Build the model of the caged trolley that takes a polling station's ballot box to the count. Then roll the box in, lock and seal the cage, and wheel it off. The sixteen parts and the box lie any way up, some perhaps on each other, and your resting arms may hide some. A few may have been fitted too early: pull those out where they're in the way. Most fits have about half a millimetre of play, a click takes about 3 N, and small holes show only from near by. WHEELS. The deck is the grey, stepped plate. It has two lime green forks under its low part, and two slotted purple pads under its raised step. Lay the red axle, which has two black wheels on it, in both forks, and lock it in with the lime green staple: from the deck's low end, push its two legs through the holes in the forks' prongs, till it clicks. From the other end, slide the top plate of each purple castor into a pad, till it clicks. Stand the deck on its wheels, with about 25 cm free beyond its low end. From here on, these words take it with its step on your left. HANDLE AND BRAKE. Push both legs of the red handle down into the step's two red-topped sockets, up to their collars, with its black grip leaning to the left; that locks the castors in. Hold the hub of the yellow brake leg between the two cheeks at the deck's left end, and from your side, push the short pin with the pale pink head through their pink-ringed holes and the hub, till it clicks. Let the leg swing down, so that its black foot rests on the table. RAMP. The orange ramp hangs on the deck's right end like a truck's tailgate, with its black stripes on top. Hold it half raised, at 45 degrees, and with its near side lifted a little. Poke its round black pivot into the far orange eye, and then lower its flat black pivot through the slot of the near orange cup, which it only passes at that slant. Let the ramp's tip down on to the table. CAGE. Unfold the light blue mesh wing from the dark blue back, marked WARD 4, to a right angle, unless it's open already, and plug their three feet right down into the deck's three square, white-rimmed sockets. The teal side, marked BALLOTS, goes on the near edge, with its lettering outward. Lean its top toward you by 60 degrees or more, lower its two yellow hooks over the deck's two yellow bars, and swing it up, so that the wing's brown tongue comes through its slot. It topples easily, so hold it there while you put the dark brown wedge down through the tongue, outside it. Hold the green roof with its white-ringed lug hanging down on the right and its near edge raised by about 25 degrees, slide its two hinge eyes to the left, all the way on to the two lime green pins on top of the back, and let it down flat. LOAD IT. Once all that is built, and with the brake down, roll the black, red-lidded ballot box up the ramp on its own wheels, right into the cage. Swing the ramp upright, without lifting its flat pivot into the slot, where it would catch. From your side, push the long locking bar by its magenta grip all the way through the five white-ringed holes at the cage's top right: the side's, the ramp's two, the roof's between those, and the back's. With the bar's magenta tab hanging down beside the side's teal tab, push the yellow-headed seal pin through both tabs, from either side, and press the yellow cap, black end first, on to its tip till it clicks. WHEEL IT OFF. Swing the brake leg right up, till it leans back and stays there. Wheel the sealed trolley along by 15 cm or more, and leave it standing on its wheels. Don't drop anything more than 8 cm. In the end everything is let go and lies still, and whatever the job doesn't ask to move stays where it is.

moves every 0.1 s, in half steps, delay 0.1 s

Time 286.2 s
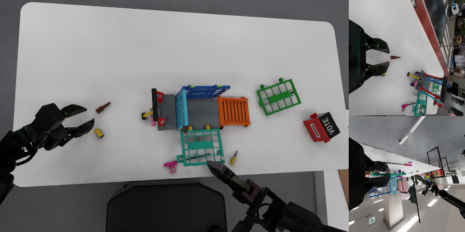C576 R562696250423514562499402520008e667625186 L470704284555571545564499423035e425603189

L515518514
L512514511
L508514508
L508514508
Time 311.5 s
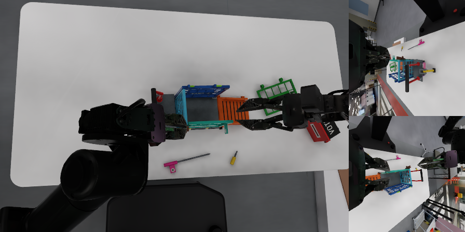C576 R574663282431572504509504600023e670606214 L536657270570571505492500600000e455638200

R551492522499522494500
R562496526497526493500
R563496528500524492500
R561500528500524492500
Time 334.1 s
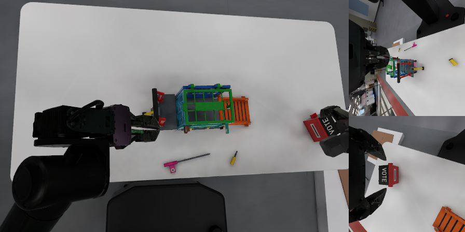C576 R668695278519598511453500588097e680580206 L519654268570571505492500600000e447635191

R503522503500498498500
R506528501
R504524499
R506520499
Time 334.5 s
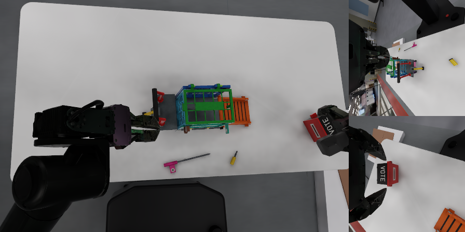C576 R669699280519597512452499588097e679580208 L519654268570571505492500600000e447635191

R504518499
R505518497
R505518497
R505514497
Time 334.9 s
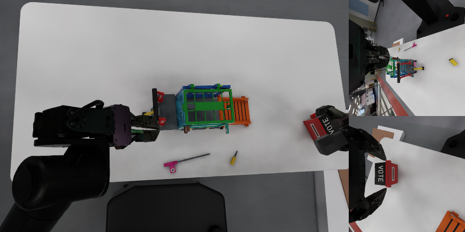C576 R670701280519597512452499588097e678581210 L519654268570571505492500600000e447635191

R503514497
R502516498
R502512498498500500460
R503506497498500500460
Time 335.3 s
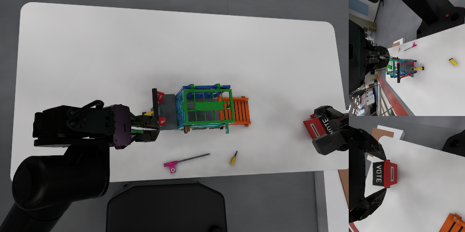C576 R670703280519597511452499588095e677581212 L519654268570571505492500600000e447635191

R500502498500500500460
R499500496500500500460
R499500496500500500460
R501500496500500500460
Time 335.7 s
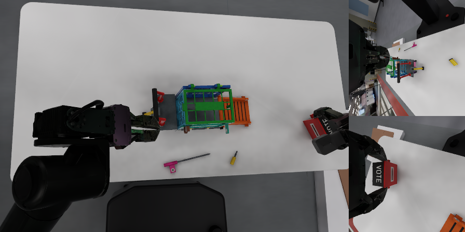C576 R670704280519597511452499588088e677582212 L519654268570571505492500600000e447635191

hold
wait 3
R498490500
R498480500
R497466503502504502490
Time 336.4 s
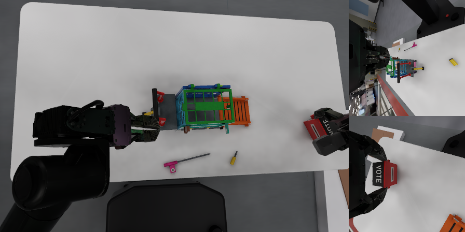C576 R670702279520597511452500588088e678581210 L519654268570571505492500600000e447635191

R492456507505508507490
R485458511509514514490
R479464512512518519490
R477472513515522524490
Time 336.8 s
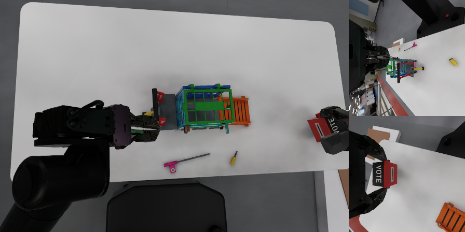C576 R668695280512598514461492592088e680580204 L519654268570571505492500600000e447635191

R474476515515526526490
R474478515515526526490
R472478516517524526490
R470482514515526526490
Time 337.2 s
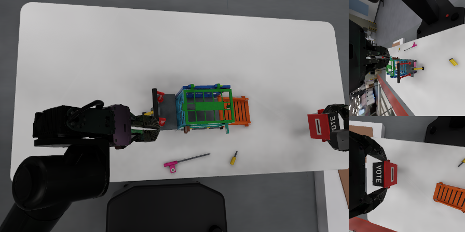C576 R663692282499598522478479595088e682581197 L519654268570571505492500600000e447635191

R470484514515526526490
R466484515515524524490
R469486511515526524490
R464486513515526526490
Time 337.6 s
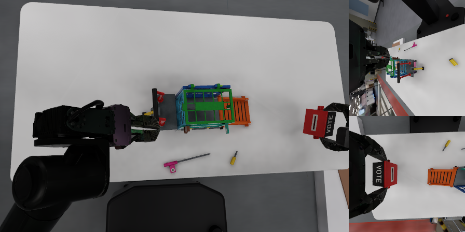C576 R655689284485593535505466594088e683582191 L519654268570571505492500600000e447635191

R464490513515526526490
R464492513515524526490
R463494508513524525490
R463498508513524525490
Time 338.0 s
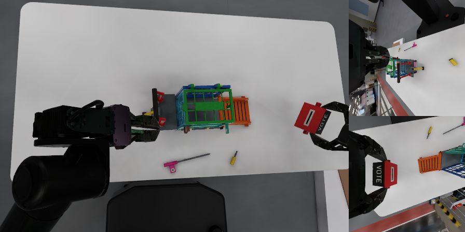C576 R648687287475584548529459586088e683583187 L519654268570571505492500600000e447635191

R461500508513524525490
R462502506513524525490
R462504504513524525490
R460506503511524525490
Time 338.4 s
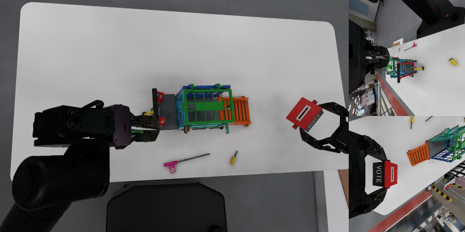C576 R642686290471574560549458576088e683583187 L519654268570571505492500600000e447635191

R460508503511524525490
R458508505513522525490
R463512502513522525490
R467516501511524525490
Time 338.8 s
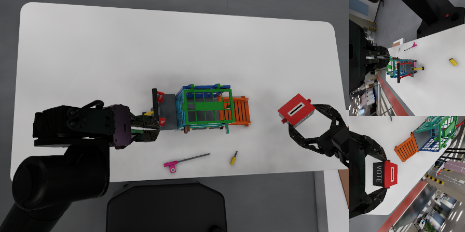C576 R633685293470560575572463559088e682584193 L519654268570571505492500600000e447635191

R467518501511524525490
R465520500511522525490
R466524498509522525490e480540553
R468526497509524525490e475552546
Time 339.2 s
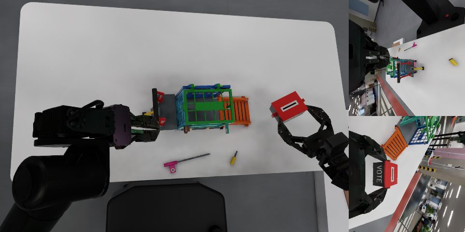C576 R627687295475547585587472541088e679588205 L519654268570571505492500600000e447635191

R467522499510524527490
R467522499511522525490
R473522500510520521490
R478518499507514516490
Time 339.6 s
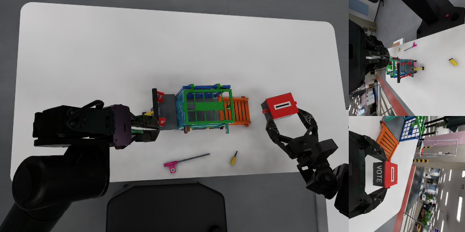C576 R622689296482537591596484525088e674597212 L519654268570571505492500600000e447635191

R484514500507512514490
R489512502507512514490
R485512501507512514490
R489510502504510511490
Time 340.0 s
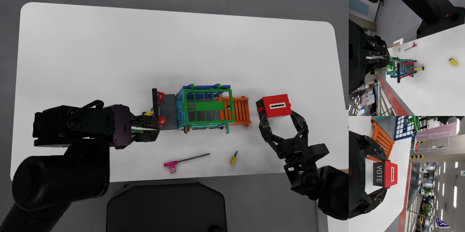C576 R619691296489529595599494514087e668607216 L519654268570571505492500600000e447635191

R487508501504508509490
R491506502506510510490
R490506500503504507490
R494504499
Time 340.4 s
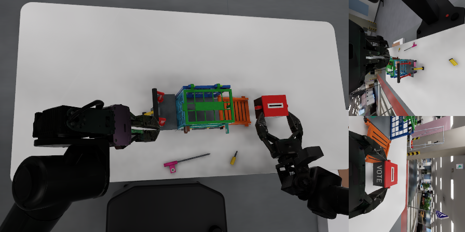C576 R618692296492526596600499509087e665611217 L519654268570571505492500600000e447635191

hold
hold
hold
R500506502
R500512500
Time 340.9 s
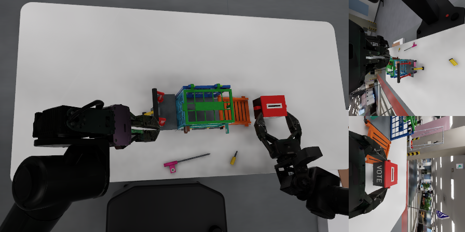C576 R618693296492526596600500509087e664613217 L519654268570571505492500600000e447635191

R498522498502500498490
R498528498
R498526498500502498490
R498520498
